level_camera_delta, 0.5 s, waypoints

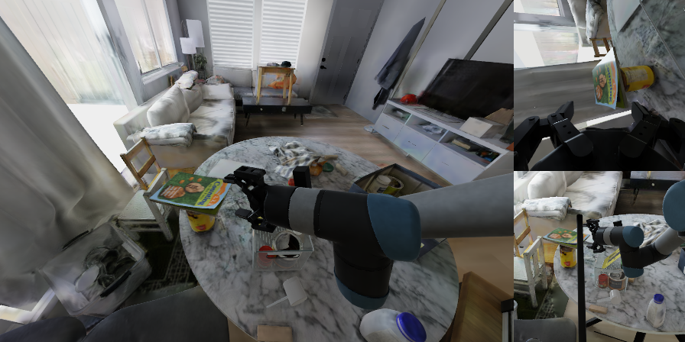R -39 282 251, -78 38 49, 29 92 -27, 85. Camera 517, 3 63 78, 100 -5 0

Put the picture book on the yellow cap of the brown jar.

done
